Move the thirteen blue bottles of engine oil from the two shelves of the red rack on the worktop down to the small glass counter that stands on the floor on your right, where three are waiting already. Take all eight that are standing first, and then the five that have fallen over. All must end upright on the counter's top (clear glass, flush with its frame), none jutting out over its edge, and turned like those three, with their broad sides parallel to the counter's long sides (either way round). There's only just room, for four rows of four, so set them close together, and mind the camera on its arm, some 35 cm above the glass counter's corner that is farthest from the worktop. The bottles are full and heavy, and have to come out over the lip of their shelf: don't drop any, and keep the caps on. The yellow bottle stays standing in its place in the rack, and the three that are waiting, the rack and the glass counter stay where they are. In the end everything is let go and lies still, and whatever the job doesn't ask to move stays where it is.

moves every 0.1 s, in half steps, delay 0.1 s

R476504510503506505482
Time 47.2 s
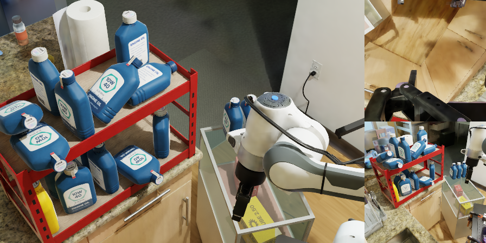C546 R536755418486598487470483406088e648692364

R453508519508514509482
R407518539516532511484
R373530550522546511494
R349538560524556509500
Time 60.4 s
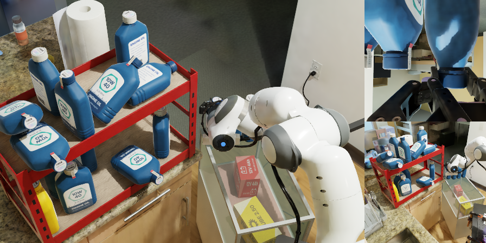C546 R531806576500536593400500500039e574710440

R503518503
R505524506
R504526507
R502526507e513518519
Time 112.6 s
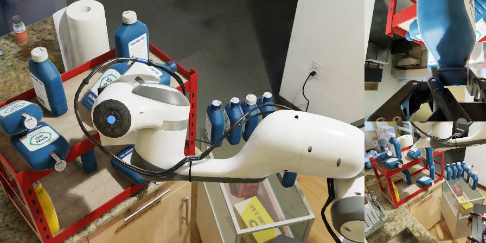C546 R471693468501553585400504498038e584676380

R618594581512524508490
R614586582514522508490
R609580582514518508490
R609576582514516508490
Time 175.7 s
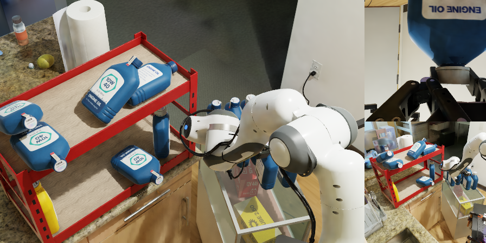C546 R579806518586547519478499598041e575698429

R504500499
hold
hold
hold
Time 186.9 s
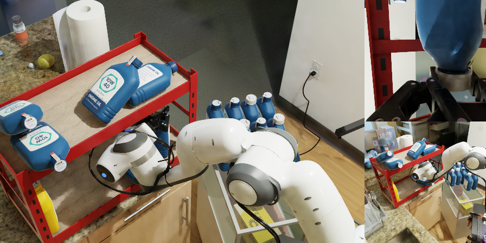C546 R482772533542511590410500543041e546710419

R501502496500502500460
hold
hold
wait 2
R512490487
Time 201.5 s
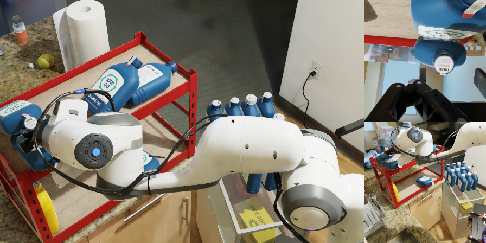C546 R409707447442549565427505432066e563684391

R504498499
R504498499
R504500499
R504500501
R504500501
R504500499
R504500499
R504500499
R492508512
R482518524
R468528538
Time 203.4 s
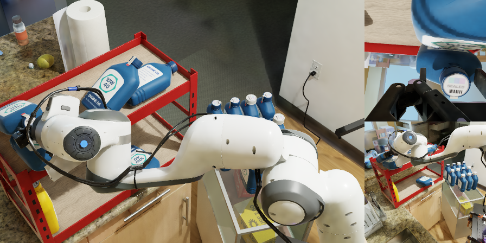C546 R403715457444552565426505433066e555690397

R480492504505496506500
R480494503505496504500
R480496503505496504500
R482498503
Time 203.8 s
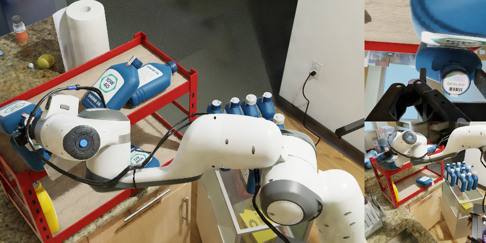C546 R402714458444551565427505432066e554691397

R487500502
R491500502
hold
hold
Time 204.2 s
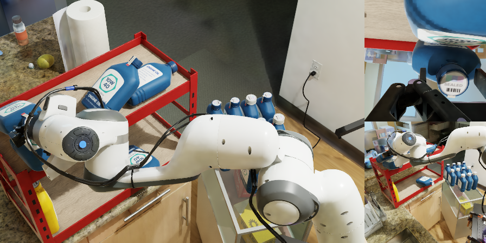C546 R400714458442550565428506431066e553692397

hold
R504500499
R504500499
R504500499
R504500499
R504502499
R504502499
R504502499
R504502499500502500460
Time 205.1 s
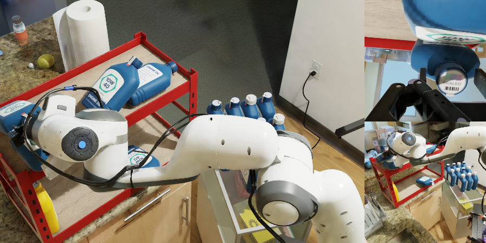C546 R399714458442549565428506431066e553692397

R504502499500502500460
R504502499500502500460
R504502499500502500460
R504502499500500500460
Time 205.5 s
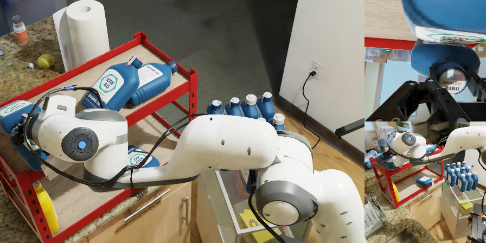C546 R399714458442549565427505431040e553692397

R504502499500500500463
R504502499498500499463
R504502499498500499463
R504502499
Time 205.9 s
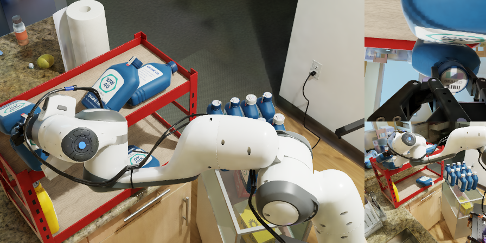C546 R399714458442549565427505432037e553692397

R504502499
R504502499
R504502499
R503488511502500501490
R501474523503498503490
R501460538505496506490
R499444552507496506490
R499424575510494509490
R494404590512494510490
R490388605516494511490
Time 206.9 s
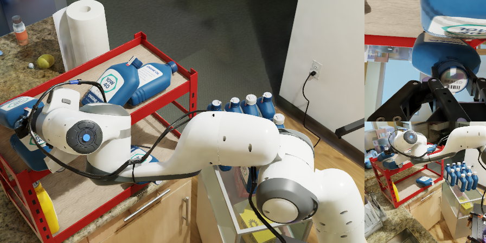C546 R401711464441548566427504432037e554692399

R483380614517494513490
R476376616519494514490
R472372615518494516490
R494356592516498515490
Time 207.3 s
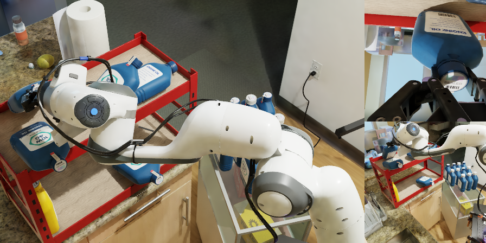C546 R404702479441544568426505433038e553694403

R519344570513502514490
R558342521508510509490
R592344484503518505490
R619350450498522499490
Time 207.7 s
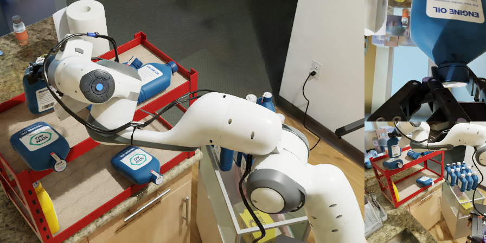C546 R408688488443540572423504436038e553695405

R637356430496524499490
R656384425492528498490
R668410427490532497490
R676454440490536499490
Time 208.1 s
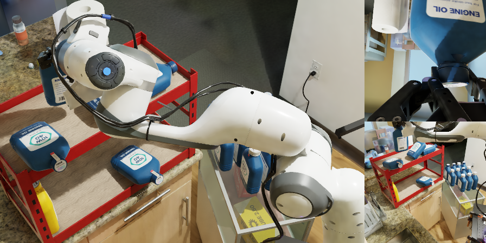C546 R426672479453544577415503447037e563686397

R681486451490540499490
R676524469491540502490
R670550482491540502490
R661568491493538502490
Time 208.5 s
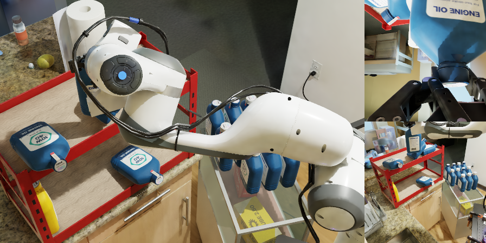C546 R450674472471552581406501465037e577678386

R653578497493538502490
R647578498495536503490
R641576496495536503490e580492455
R638572493495534503490e576496460
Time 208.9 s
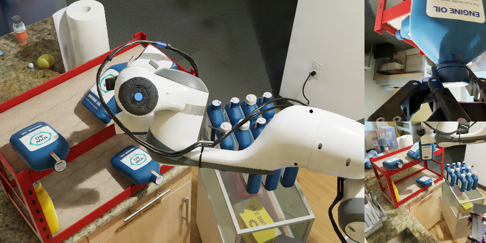C546 R472692473490558581401501486037e590675377

R634568492494534505490
R628564492496534505490
R624562491497534503490
R621564492497532503490
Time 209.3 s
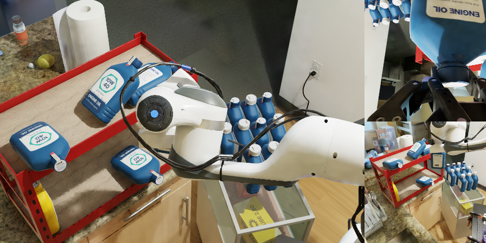C546 R494710473507563578400502507037e599675373

R619562493497532503490
R617562499499532504490
R617560506499534502490
R616558509501534502490
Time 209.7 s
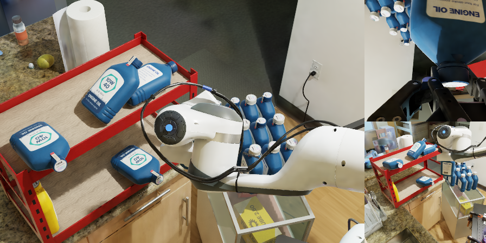C546 R515728473522566571404504527037e605675369

R613556513501534502490
R612556516504532501490
R611556520506532500490
R607554525509532498490
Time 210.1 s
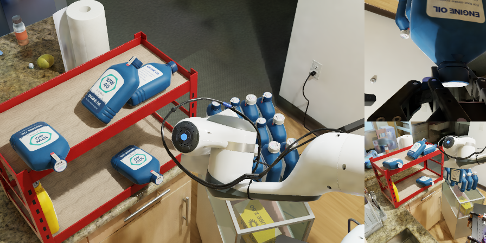C546 R536746474537568563412506546037e608676366

R605552533511532499490
R602550543513532498490
R600552550514532496490
R595556559516532496490
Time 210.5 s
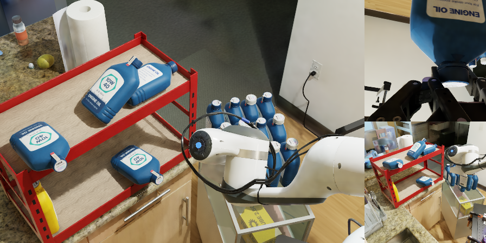C546 R557763474552567553424508564037e608676366

R590560568516532494490
R588564576517532492490
R587566580517532491490
R588568584517532491490
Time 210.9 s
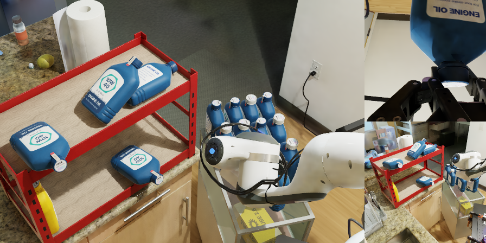C546 R577778477564564543439507579037e603675372

R588570589517532491490
R586570590517532491490
R583568593515530490490
R568556593515526490490
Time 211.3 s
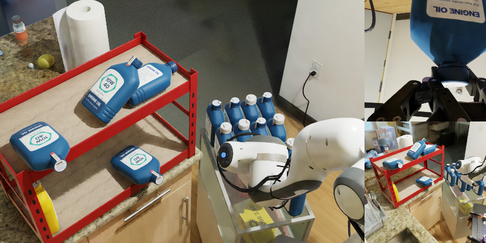C546 R595794481574559532457505590037e595675385

R555546596513522491490
R533528591513514491490
R518514587511508493490
R500494579510502495490
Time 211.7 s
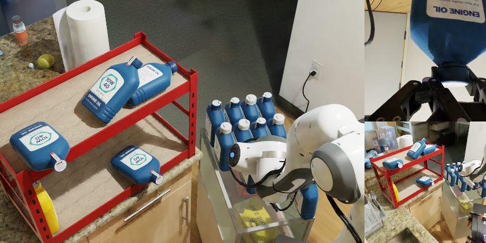C546 R607805485580556522471503596037e590678398

R489480572509498497490
R482472568507494496490
R481468563507492496490
R482466561507492496490
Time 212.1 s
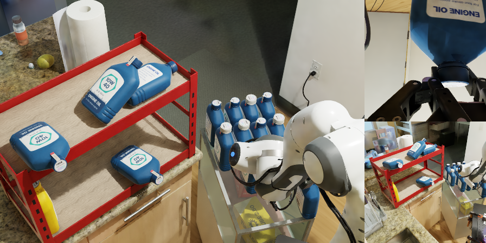C546 R609808486581555520474502597037e588679403

R482468559507492496490
R482470553505494497490
R486478540
R493486523
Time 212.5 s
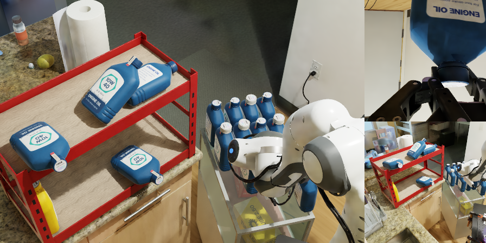C546 R607805492581554524472499596037e587680404

R498492508
R502496499
R504498495
R502498494
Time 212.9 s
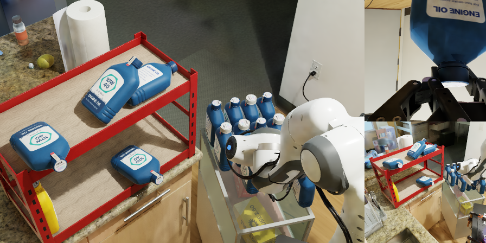C546 R606804495581553525471500596037e587680405

R502498494
R501498496
R501498496
R501498496
R499498496
R499498496
R499498496
R501506496498496506490
R503514497495494511490
R506524495492490519490
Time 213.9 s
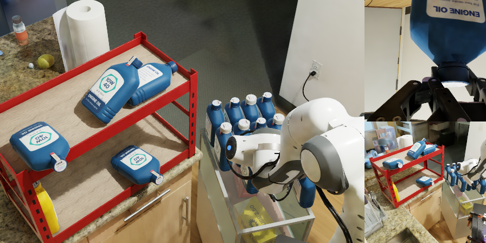C546 R607804494581553524471501596037e587680405

R505530497491486522490
R505522497492488519490
R502518499495490515490
R498518499499492512490
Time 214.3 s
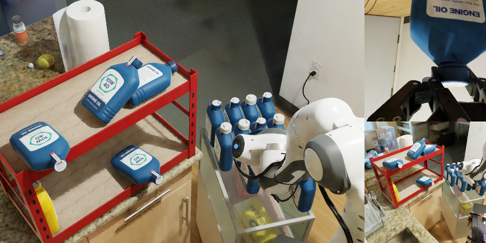C546 R608807494577559525467503594037e589680404

R495520503499492510490
R495520503499494510490
R497522503500494508490
R499524504500496506490
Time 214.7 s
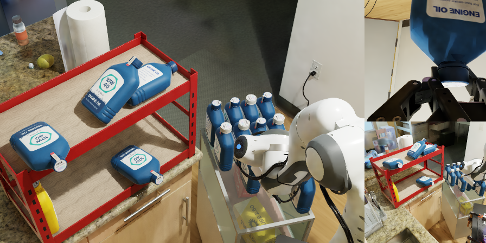C546 R607809494575562526465503594037e589679404

R499522504500496506490
R499520504500498506490
R499518504500498506490
R498516506502498507490
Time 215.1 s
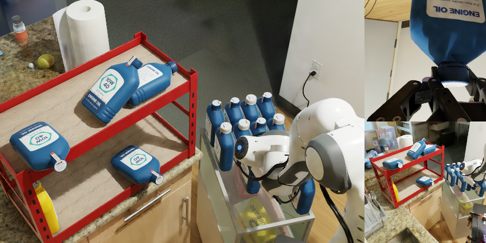C546 R607810494574562526464504593037e589680404

R498516506502498507490
R498516506501498504490
R499514504
R499510502
R498506501
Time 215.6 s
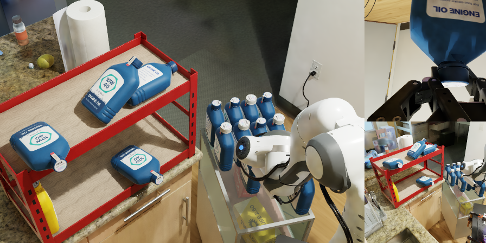C546 R608811494573563526463503593037e589680404

hold
hold
hold
hold
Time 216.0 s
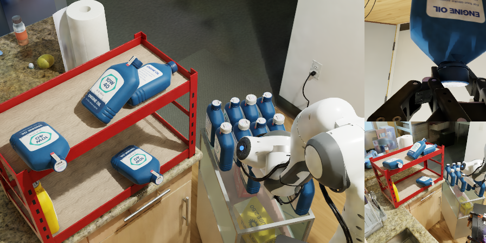C546 R608812494572564527463503593037e589680405

hold
hold
hold
hold
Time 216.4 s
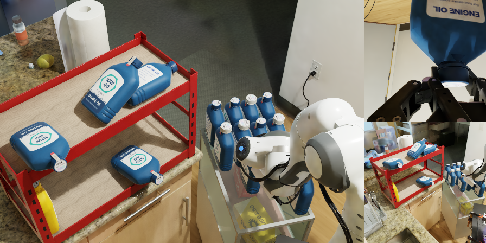C546 R607812494572564527463502593037e589680405

hold
R500500500500500500526
R500500500500500500526
R500500500500500500526
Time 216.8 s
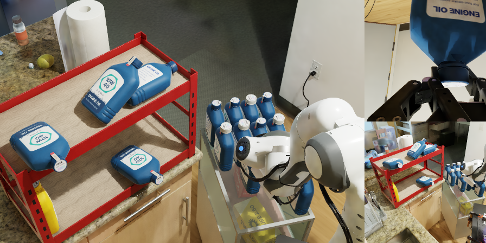C546 R607812494572564527463502593038e589680405

R500500500500500500525
R501502496500500500516
R501506490498500501507
R501506490
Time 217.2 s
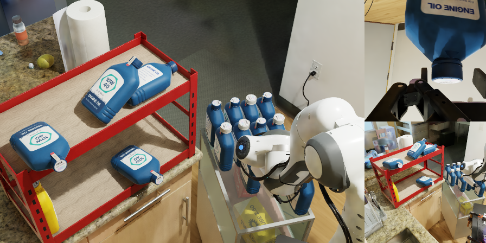C546 R607811496572563528463502593063e589680405

R501506490
R501506490
R501506490
R500504494
R499502496
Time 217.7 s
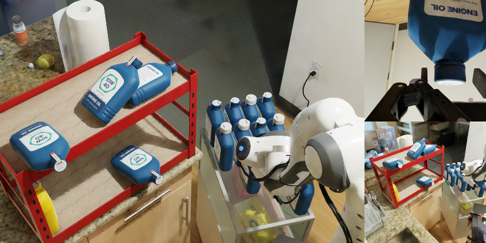C546 R607812495572563527463502593063e589680405

hold
R498478499
R498456499
R477434493500496500500
R457418483501492498500
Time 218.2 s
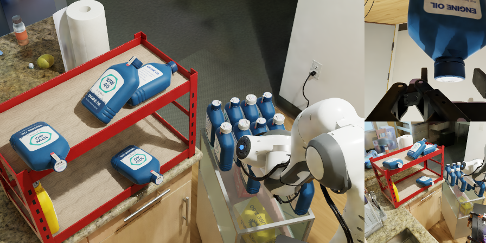C546 R607809495572564528463501593063e590679403

R414416466502480494500
R376420453502470492500
R356422445503460490500
R351424441505456489500
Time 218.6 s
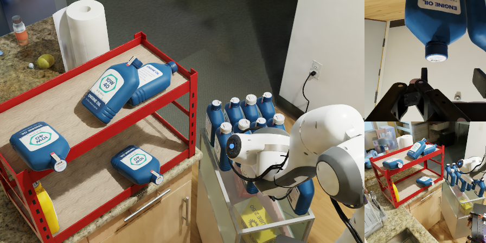C546 R594799493569562536454500589063e592676393

R354422442505456489500
R358422445505454489500
R358420445505454489500
R358420445505454489500
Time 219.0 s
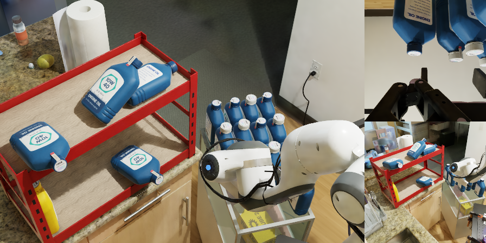C546 R569789485560558555434498575063e594675382

R358420443507456490500
R358422443507456490500
R358422443507456490500
R356422443509456490500
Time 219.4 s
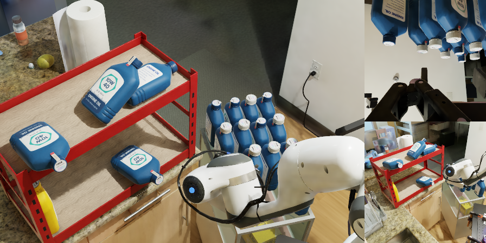C546 R547778477547553570418498557063e597675374

R352420442509456490500
R351420441511456493500
R348418443511456493500
R348418443512456493500
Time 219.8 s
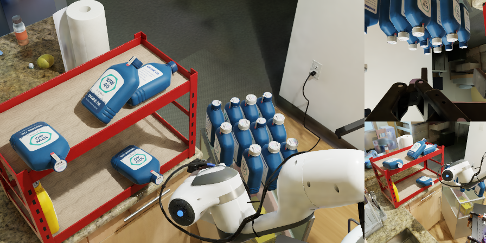C546 R525768467530549582407497536063e599675370

R346418442512454493500
R344420441512454493500
R341422438512452493500
R337424437512452495500
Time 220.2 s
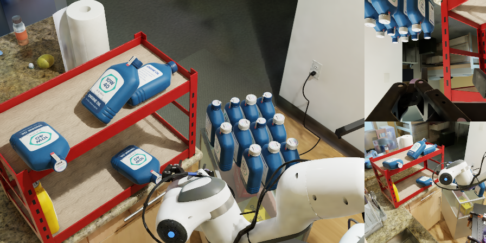C546 R504756457512543589401497514063e600675368

R336428435511450497500
R332432434511450497500
R329436435511450497500
R328438434510452495500
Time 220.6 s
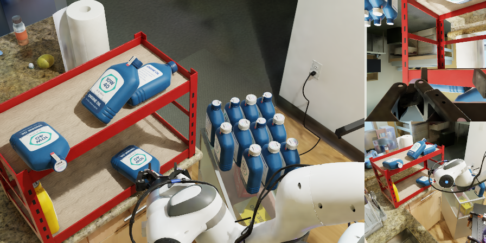C546 R483744446489537592401496490063e600675367

R326440434510452495500
R324440433509452497500
R322440431509452497500
R322442431509452498500
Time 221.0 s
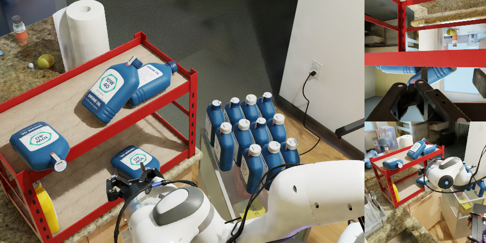C546 R462733436468531589406498466063e596675369

R329444431509454498500
R336446433506456500500
R363458447504466499500
R389470461502472499500
